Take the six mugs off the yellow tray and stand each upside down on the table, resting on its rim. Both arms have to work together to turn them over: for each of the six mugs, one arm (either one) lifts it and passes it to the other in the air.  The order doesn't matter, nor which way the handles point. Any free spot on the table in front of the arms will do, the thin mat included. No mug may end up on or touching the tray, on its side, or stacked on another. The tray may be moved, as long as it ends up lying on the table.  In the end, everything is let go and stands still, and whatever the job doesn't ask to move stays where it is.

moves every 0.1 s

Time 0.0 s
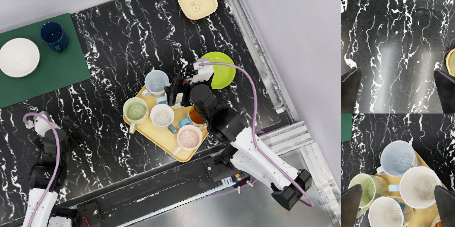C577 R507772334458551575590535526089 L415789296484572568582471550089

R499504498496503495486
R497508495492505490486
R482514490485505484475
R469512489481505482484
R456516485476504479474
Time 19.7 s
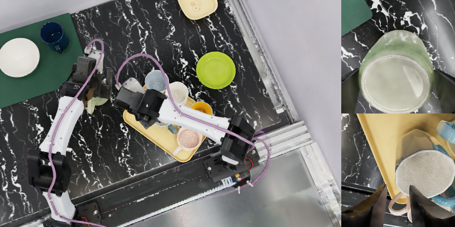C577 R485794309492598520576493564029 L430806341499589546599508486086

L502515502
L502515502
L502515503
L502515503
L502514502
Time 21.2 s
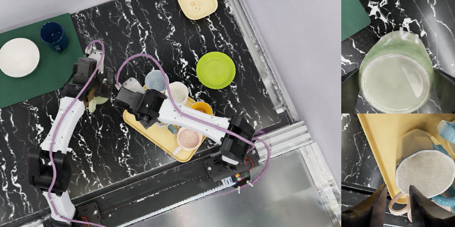C577 R485794309492598520576493564029 L431809343500588548599507486086

R490513503502500505500
R491524503502500504500
R495534501 L500500499
R500537499 L501500497498500500500
R502536499500500500500 L501500495497500499500
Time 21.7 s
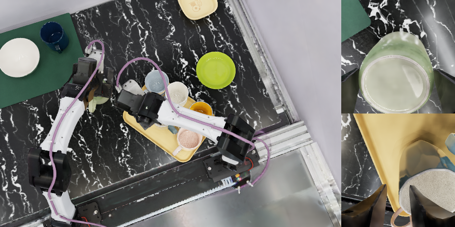C577 R484802310489597521576494564029 L431808343500587549599507486088

R504530498499500499500 L504492491496501495500
R505524497499500498500 L507484488495501491500
R505517497 L510464488497499481500
R506514497499500497500 L512444490500497471500
R506511497499500497471 L511428495504495463500
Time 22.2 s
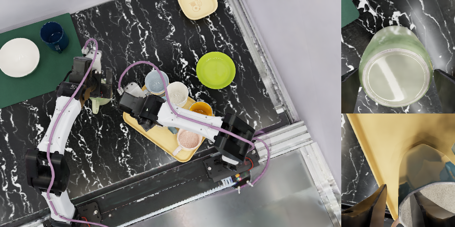C577 R484807310489597521576495564024 L432806341512589544599492488088

R506510497499500497472 L510416500509493458500
R506509497499500497482 L509416503511493456500
R509509497499500496494 L509423503511493456500
R509507496498500496494 L508431503510494456500
R509506494497500496494 L507437501509494456500
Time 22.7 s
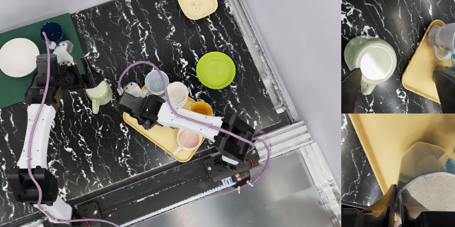C577 R483807309488597521576495564007 L431784343544570557585448498088

R506496488492500500494 L506440497509495457500
R503487482488501504494 L505438496510495457500
R496466480482502513494 L504432495512495458500
R488445478476503522494 L502426495513495459500
R478422494475506533494 L501425493514495460500
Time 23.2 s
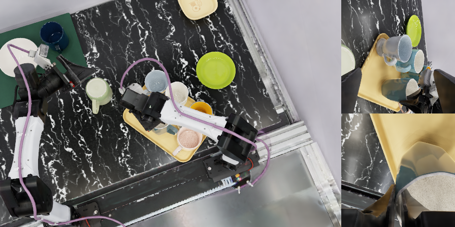C577 R483802305480598506577512563007 L431771343562540568551414504088

R467406511478508541494 L499425490514495461500
R464404525481508545494 L500436488512496464500
R465410530482507547494 L500445488511496467500
R469418529482505547494 L500458490509497472500
R470419530483504549494 L500469490507497477500
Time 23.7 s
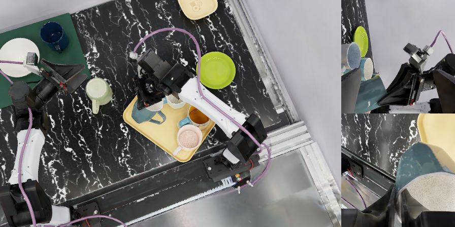C577 R474780317441581493572556541007 L431759341565510575512401502088

R470415531486503551494 L500477492505498483500
R471412532488502552494 L500484493503498488500
R475413530489501552494 L500489495503499494500
R481417527489500550494 L500494495502500497500
R487425521490500546494 L500495496
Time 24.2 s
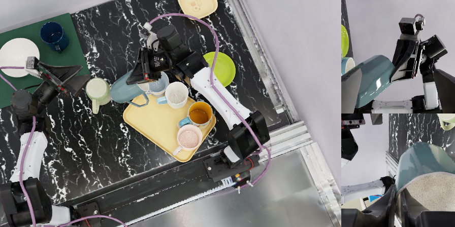C577 R465762332410543494542589519007 L432757339565501576500400502088

R492427517492500543494 L500496497
R495435511494499537494 L499497497
R499442508495498532494 L499497497
R501456504496498524494 L499497497
R502472503496497516494 L499497497
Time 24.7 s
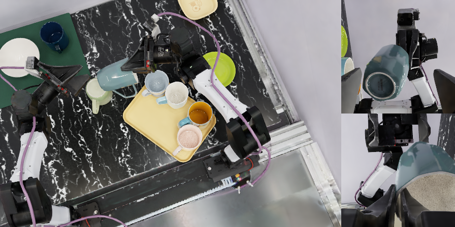C577 R461752338401513497513599502007 L432757339565501576499400502088

R502481501498497510494 L499497497
R502485501500497507494 L499497498
R503485500503498506494 L499496498
R504484499504498506494 L499496498
R504485499505498506494 L499496498
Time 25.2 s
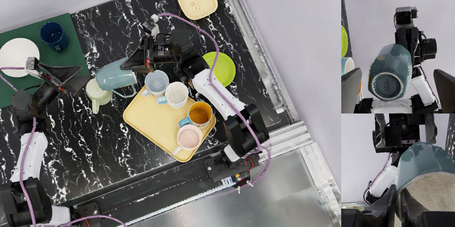C577 R461751339401510496510599498007 L432757339565500576499400501088

R504486499505498506494 L499496499
R503486499505498505494 L499497499
R502489499504499504494
R501492499503499503494
R500495500
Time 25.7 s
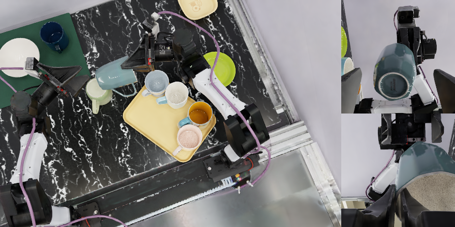C577 R462748338400506494506600501007 L432756339565500576499400500088

R500497501
hold
R499501502
R499501502
R499501502
R499501502
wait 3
L503502508498494500500
L506503516496489499500
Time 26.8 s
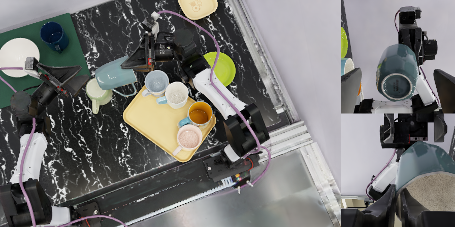C577 R462747338400505493505600502007 L431756339563500577500400500088

L517503518497488499500
L529504516497490499500
L540503505498499500500
L543503496498506500500
L537503485498513500500
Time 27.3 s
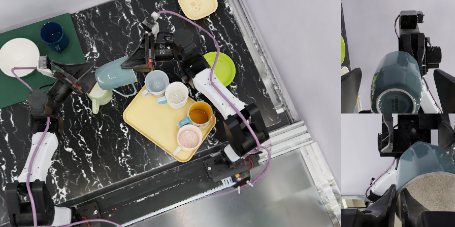C577 R462747338400505493505600502007 L442756342561500579500400501088

L532502477498519500500
L522503480498516500500
L516502485498512500500
L511502490498508500500
L508502494498505499500
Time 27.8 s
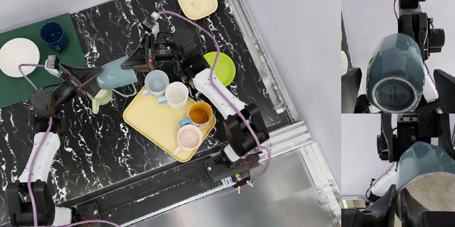C577 R462748338400505494505600501007 L447756337570500571500400501088

L507502496498504499500
L507502497498503499500
L506502497498502499500
L505502498
L503502499
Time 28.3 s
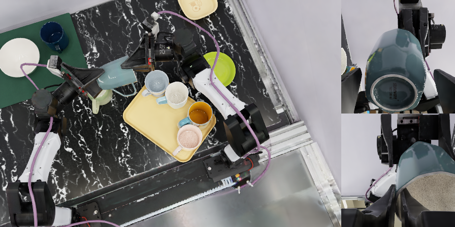C577 R462748338400505494505600501007 L449756336572500569500400501088

L501502500
hold
L500502501
hold
hold
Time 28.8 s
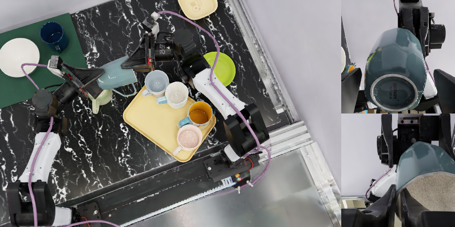C577 R462748338400505494505600501007 L449756336572501569499400502088

R500498500 L500501501499500501460
R500497500 L500501501500500501460
R500497500 L500500500500500500460
R500498499 L500498500501500500460
R500498499 L500498500501500501460
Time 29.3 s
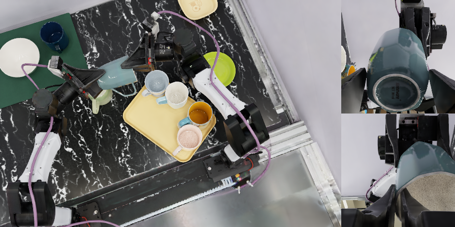C577 R462747338400505494505600501007 L449757336572501569499400503076

R500498499 L500498500501500501460
R500498499501500500522 L500498500
R500498499501500500522 L500497500
R501501498501499499520 L500497500
R502508497499498498500 L500494500503500500490
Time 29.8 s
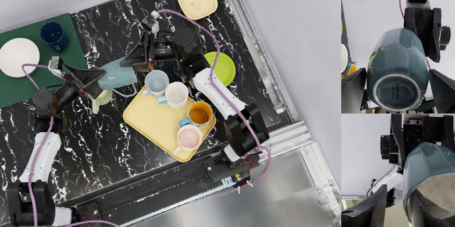C577 R462746339400505494505600502029 L449758336572503569499400505076

R512515498497497494500 L500497499502501501490
R521522499496496490500 L501500498501502501490
R533533503497499483500 L497508493498503506490
R543542506498500478500 L493515489496505510490
R539557501502502469500 L486523480494507518490
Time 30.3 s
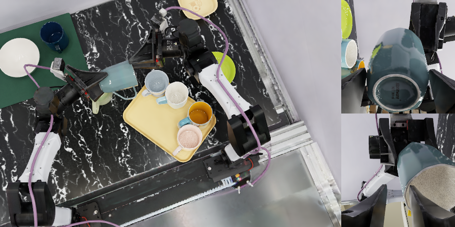C577 R468752343401515496515599502029 L449762335573509568504401510076

R533567495507501464500 L481525471493509524490
R524577486507499458500 L473519466496510530490
R521588482506497454500 L470511463499511534490
R526584479501493451500 L470508463501513537490
R533579480497490450500 L469512463501513539490
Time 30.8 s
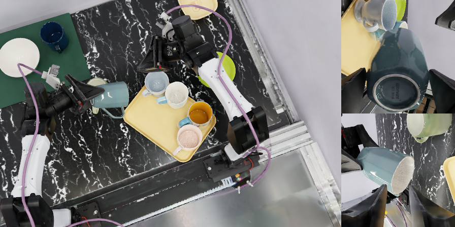C577 R476771344418557504557581517029 L440774324569545557544412517076

R545566485494489450500 L467517467500512539490
R553554486492488450500 L464519469499511540490
R555545490492488452500 L462518473499510540490
R555539493492488453500 L460514477499509540490
R549540494493490457500 L460512482500509539490
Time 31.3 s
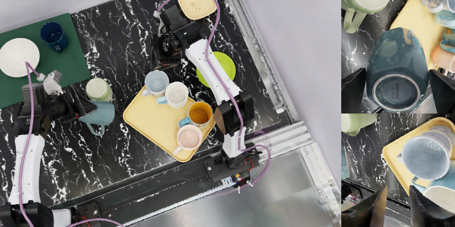C577 R489783350454589502586544526029 L428783315545576547582443513076

R542540495494491461500 L461510484500509539490
R532541492493493468500 L465510488501509538490
R524540492493495473500 L468509491501509537490
R517536489493496480500 L474509495502507533490
R512532486492497484500 L478511497503505530490
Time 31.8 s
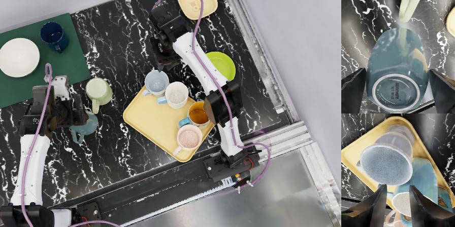C577 R495792352481598501593518532029 L418789310515590541599483502076

R510523484491497489500 L484514497502504524490
R510519483490498492500 L489517497501503520490
R510517483490499493500 L494514500501502513490
R511515483491499493500 L499512501501502508490
R511515483491499493500 L499507503502501505490
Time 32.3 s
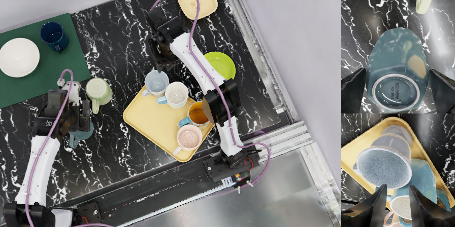C577 R494794352483599501593515533029 L418795308501593538600500495076

R511515483491499493500 L498504504502500503490
R510515483490499494500 L496501505502499503490
R510515483490499494500 L496500505502498502490
R510515484491499494500 L496501504502498502490
R509513486492499495500 L496500504502499502490
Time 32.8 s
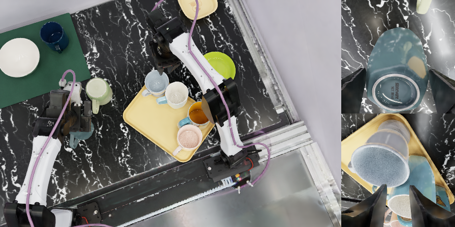C577 R496796350487599497593514533029 L418796308500593538600502495076

R506508490494499496500 L497501504
R503502495497499498500 L498501502
L499501501
R499498501
R498497502
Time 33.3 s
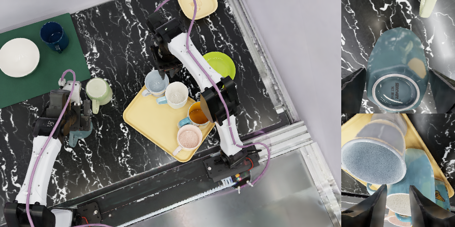C577 R498798347490599492593512533029 L417796309498592539600504495076

R498497503
R498497502
R498497503
R498497503
R498497502
R499498502
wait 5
R497508505502501502500 L500505502501500499490
R494516510504501503500 L500509505502500499490
